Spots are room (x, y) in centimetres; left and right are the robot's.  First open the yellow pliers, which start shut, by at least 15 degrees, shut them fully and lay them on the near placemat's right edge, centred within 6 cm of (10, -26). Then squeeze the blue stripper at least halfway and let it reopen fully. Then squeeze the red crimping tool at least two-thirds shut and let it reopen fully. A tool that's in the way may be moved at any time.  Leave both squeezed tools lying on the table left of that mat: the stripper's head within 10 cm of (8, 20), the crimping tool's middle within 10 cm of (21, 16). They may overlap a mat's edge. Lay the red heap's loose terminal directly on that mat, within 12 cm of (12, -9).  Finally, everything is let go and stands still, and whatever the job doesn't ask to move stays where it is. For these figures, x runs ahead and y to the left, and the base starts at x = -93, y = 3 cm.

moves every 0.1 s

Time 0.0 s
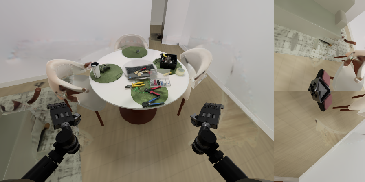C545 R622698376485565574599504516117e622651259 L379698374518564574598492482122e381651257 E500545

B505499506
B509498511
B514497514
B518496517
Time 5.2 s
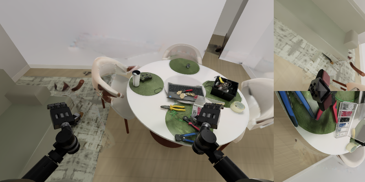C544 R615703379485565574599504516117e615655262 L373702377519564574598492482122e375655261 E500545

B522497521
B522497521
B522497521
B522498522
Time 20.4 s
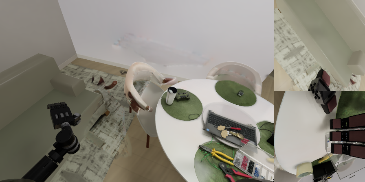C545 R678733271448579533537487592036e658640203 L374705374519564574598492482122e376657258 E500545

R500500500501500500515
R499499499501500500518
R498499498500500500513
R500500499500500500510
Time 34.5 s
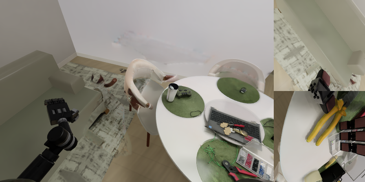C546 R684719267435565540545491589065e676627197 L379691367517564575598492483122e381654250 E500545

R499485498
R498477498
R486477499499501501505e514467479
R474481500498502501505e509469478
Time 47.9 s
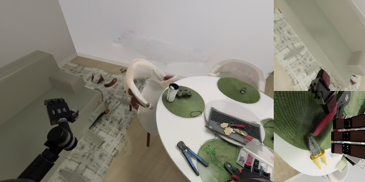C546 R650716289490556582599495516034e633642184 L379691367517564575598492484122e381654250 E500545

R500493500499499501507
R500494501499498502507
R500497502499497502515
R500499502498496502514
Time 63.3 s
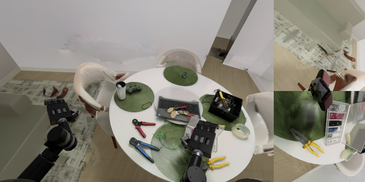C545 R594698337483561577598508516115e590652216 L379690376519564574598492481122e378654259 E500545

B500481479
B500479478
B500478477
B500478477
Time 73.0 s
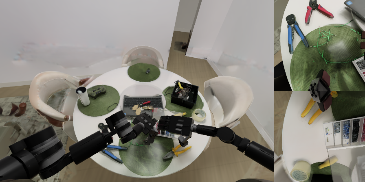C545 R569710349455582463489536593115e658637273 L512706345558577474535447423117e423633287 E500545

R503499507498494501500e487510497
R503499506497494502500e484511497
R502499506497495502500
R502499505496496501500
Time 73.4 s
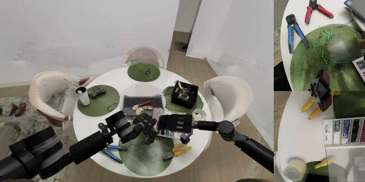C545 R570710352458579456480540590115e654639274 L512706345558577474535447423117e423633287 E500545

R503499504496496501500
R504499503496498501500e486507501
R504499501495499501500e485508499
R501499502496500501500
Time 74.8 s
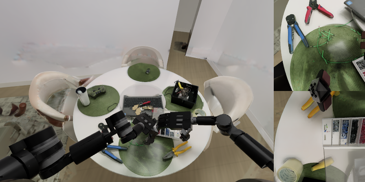C545 R570709353458574448477547585115e646641276 L512706345558577474535447423117e423633287 E500545

R502499499496500500500
R502499499496500501500
R501500499496499501500
R501500499497500500500
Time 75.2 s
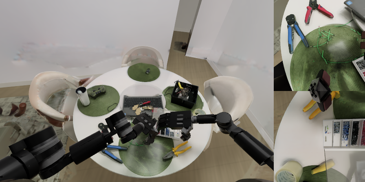C545 R570709353458571444476551583115e645640278 L512706345558577474535447423117e423633287 E500545

R501500499497500500500
R500501498
R499501498498500501500
R500501498
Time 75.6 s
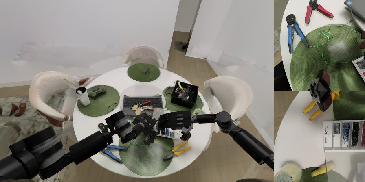C545 R570709352457569442475553581115e645640279 L512706345558577474535447423117e423633287 E500545

R500501498
hold
hold
hold
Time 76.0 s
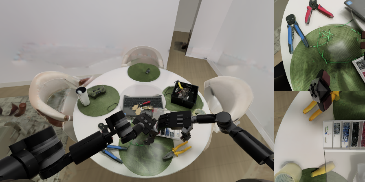C545 R570709352457569442475553581115e645640279 L512706345558577474535447423117e423633287 E500545

hold
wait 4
R500496499498501500500
R500490498496502500500
R499491497
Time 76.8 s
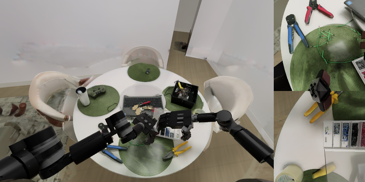C545 R570707351456567440477556579115e646639280 L512706345558577474535447423117e423633287 E500545

R499494497498500501500
R499498495
R499500495
R500501495
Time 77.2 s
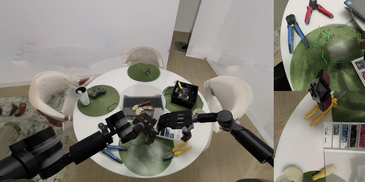C545 R570706349455565439476557578115e646639279 L512706345558577474535447423117e423633287 E500545

R500501496
R499501496e498504495
R499501496e498504495
R498500495
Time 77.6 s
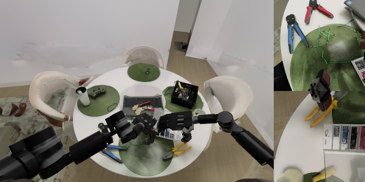C545 R569706347455565439476557578115e646640278 L512706345558577474535447423117e423633287 E500545

R499500495
R500501497
hold
hold
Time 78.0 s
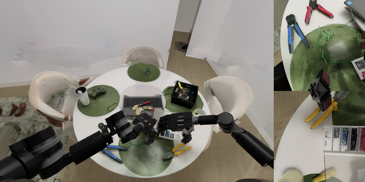C545 R569706346455565439476557578115e647641276 L512706345558577474535447423117e423633287 E500545

hold
R499500498501500499500
R498500495502501499500
R497500489503502500500
R497499485503503500500
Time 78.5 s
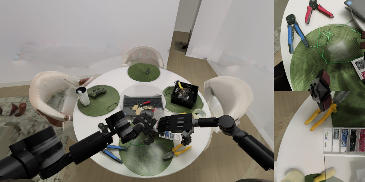C545 R568706343454568442478555581115e649642273 L512706345558577474535447423117e423633287 E500545

R498501487502503499500
R498503491502502499500
R499506495
R500508498
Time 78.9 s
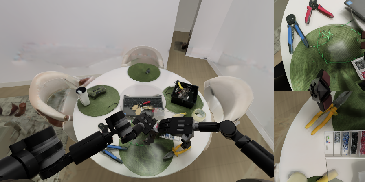C545 R568707340454569445481553583115e651643269 L512706345558577474535447423117e423633287 E500545

R500506501
R500504502
R500502503
R501501504
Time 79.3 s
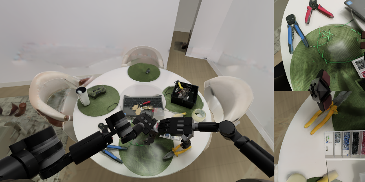C545 R568708341453569445481553582115e650643269 L512706345558577474535447423117e423633287 E500545

R501501505
R501501505
R501500504
R501500504
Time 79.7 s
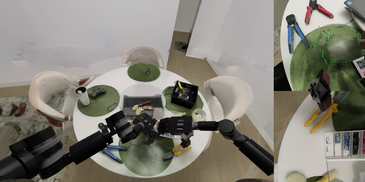C545 R568709342453569444481554582115e650643270 L512706345558577474535447423117e423633287 E500545

R501500503
hold
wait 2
R500501501
R500501502500499500500
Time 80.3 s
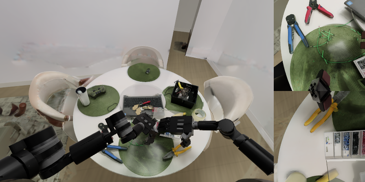C545 R568709343454569444481554582115e649643271 L512706345558577474535447423117e423633287 E500545

R501501504500497500500
R502500505
R501500504500498500500
R501501503
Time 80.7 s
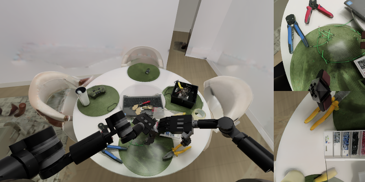C545 R569709344455569442478554581115e648642272 L512706345558577474535447423117e423633287 E500545

R500498501
R500496499
R500493501
R500490503
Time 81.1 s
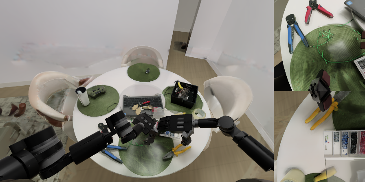C545 R569706344456569443478554581115e649642273 L512706345558577474535447423117e423633287 E500545

R501493510502500500500
R503497517
R502500518501500500500
R502502519502500500500
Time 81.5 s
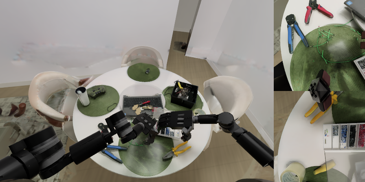C545 R570705351456571445478551583115e647641277 L512706345558577474535447423117e423633287 E500545

R501502513
R500502508
R500501504
hold
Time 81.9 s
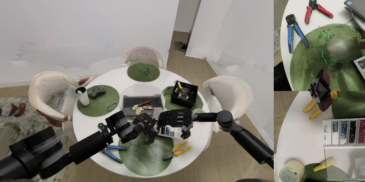C545 R570706354456571445478551583115e645640279 L512706345558577474535447423117e423633287 E500545

hold
hold
R499502500
R499504500
R499506500499499500500
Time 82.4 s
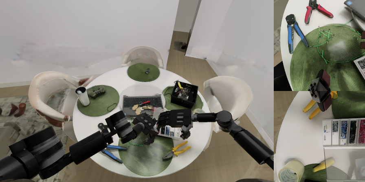C545 R570707354456571445478551583115e645640279 L512706345558577474535447423117e423633287 E500545

R500507500
R499505500499499501500
R499505499
R500504500
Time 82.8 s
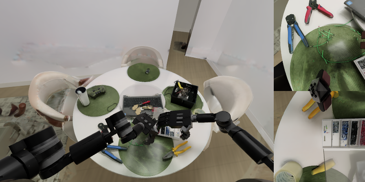C545 R570709354456570443476552582115e643641279 L512706345558577474535447423117e423633287 E500545

R500503500
R500502500
R500502500
hold
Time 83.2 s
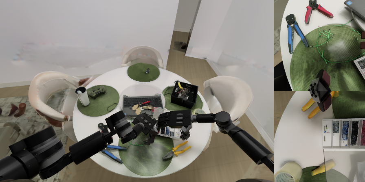C545 R570710354456570443476552582115e643641279 L512706345558577474535447423117e423633287 E500545

hold
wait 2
R499500499
R499499498499501500500
R500500497
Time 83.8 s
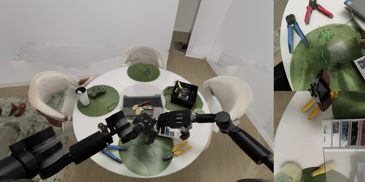C545 R570709354455569443477553582115e643641279 L512706345558577474535447423117e423633287 E500545

R500500498
R499501498
R499501498
hold
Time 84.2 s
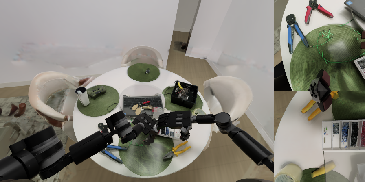C545 R569710353455569443477553582115e643641278 L512706345558577474535447423117e423633287 E500545

hold
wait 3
R500500499
hold
hold
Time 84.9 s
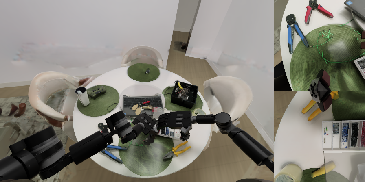C545 R569710353455569443477553582115e643641279 L512706345558577474535447423117e423633287 E500545

hold
hold
R500492499494500502500
R500484499489499503500
R499490497494500501500
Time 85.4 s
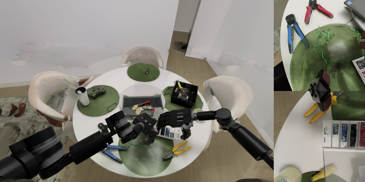C545 R569706352454562437475560576115e643639282 L511706345558577474535447423117e423633287 E500545

R497498492
R499502491501500500500
R499502494502499500500
R499502495502500499500
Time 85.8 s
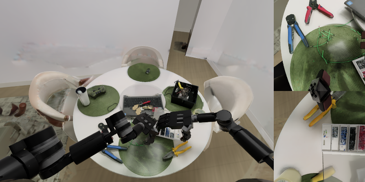C545 R569706349454563437475559577115e644640280 L512706345558577474535447423117e423633287 E500545

R499501495
R499500495
R499500496
R500501498
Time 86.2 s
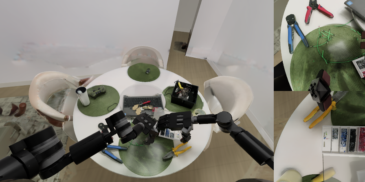C545 R568706347455564438476558578115e646641278 L512706345558577474535447423117e423633287 E500545

hold
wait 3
R500499500502502500500
R500498501504504500500
R501499506505503499500
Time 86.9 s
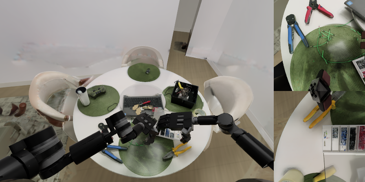C545 R568706348453566442479555580115e647641276 L512706345558577474535447423117e423633287 E500545

R502500511506502498500
R501503508504501499500
R501506505
R500507503
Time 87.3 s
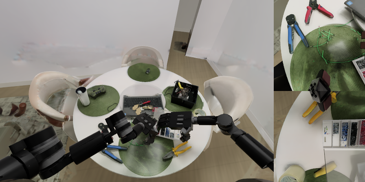C545 R569708351453569445480552583115e646642275 L512706345558577474535447423117e423633287 E500545

R499506501
R499504499
R499503498499501500500
R499502498
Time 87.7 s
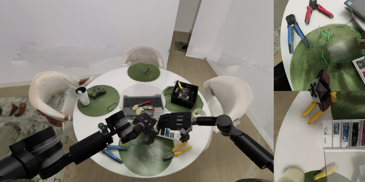C545 R569710350453569445481553583115e645642275 L512706345558577474535447423117e423633287 E500545

R499501498
R499500498
R499500498
hold
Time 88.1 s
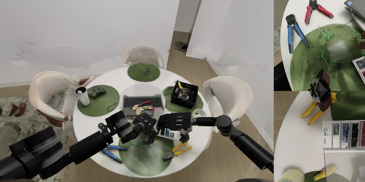C545 R568710350453569445480553583115e645642275 L512706345558577474535447423117e423633287 E500545

hold
hold
hold
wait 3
R501498501498500501500
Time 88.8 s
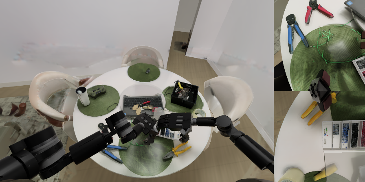C545 R569709350453568445481553582115e645642275 L512706345558577474535447423117e423633287 E500545

R501496501496500501500
R500498501
hold
hold
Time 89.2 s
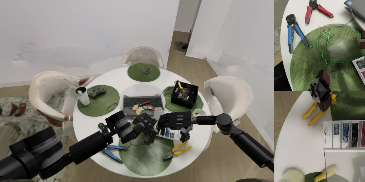C545 R569709350452567443480556581115e645642276 L512706345558577474535447423117e422633287 E500545

hold
L499498500
L499497499
L500493499
L500489499
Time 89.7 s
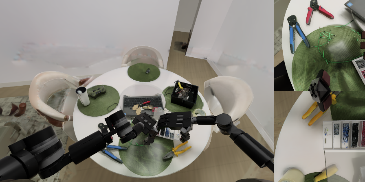C545 R569709350452567443480556581115e645642276 L511704345558577474535447423117e421634288 E500545

L498486497
L496484495
L489479491
L482475486
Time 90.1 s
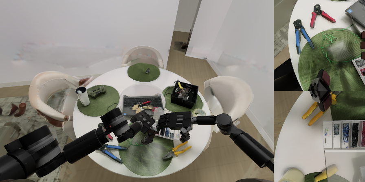C545 R569709350452567443480556581115e645642276 L508695341558577474535447423117e416635289 E500545

L472476484500499499500e467504510
L464479485e462503511
L452486488501497501500
L446492489500494500500
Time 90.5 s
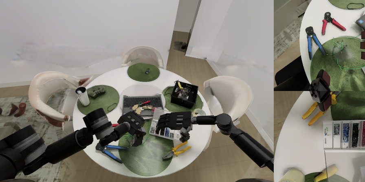C545 R569709350452566443480556581115e645642276 L490688335559577476539447424117e400638291 E500545

L443494489500494500500
L441495490500494500500e448505497
L440496490500494500500e447502496
L440496491501494500500
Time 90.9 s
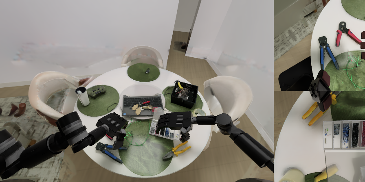C545 R569709350452566443480556581115e645642276 L464685330561577482545447428117e379640288 E500545

L443496490500494500500
L447496491500495500500
L461497494500496500500
L475499496e477495497
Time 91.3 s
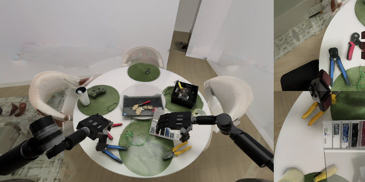C545 R569709350452566443480556581115e645642276 L445684326562577486550447432117e362640283 E500545

L489499498e488495501
L497500501
hold
hold
R500498500501500500500
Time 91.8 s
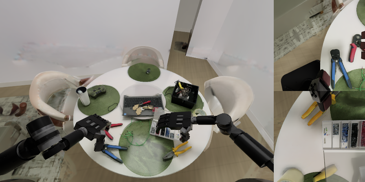C545 R569709350452567443480555581115e645642276 L443684326562577486550447432117e360639283 E500545

R500496500
R499491498503502500500
R497486497505504500500
R494488489506511499500
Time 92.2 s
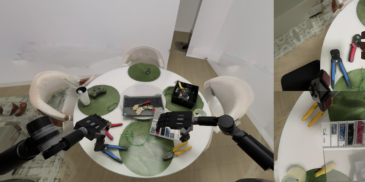C545 R567704348449570450486551585115e648643272 L443684326562577486550447432117e360639283 E500545

R490490483508517498500
R485495479508519497500
R482499478508522497500
R479499482509520497495
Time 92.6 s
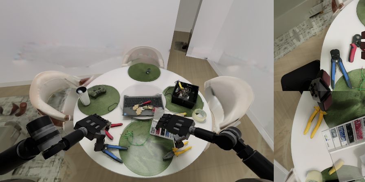C545 R561702341441577475515541590112e647648256 L443684326562577486550447432117e360639283 E500545

R485499488506514498500
R484500488505516498500
R476502488506523496500
R470503485505524496500
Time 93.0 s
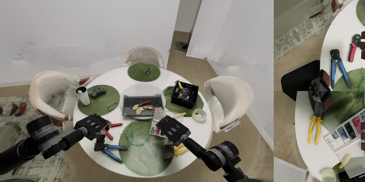C545 R553703336442582501544530585110e616656232 L443684326562577486550447432117e360639283 E500545

R466505486505524496500
R467507490504524495500
R466509493502523495500
R465510495502524494500
